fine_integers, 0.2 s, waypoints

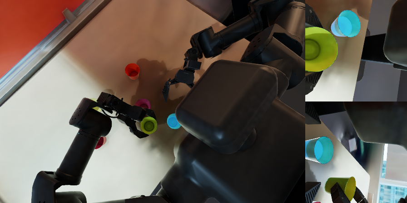R 125 -54 118, -42 85 -33, 89 45 3, 108. L 166 92 107, -62 -16 -76, -24 97 0, 75. Camera 138 111 824, 13 -16 -98, -77 -63 0
12540,-5416,11798,-10193,-17020,-7641,10780,16629,9183,10666,3016,-24260,1073,7544

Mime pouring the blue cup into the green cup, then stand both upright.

11732,-6099,11490,-10342,-16686,-7488,10780,16642,9203,10628,3078,-24280,1164,5776
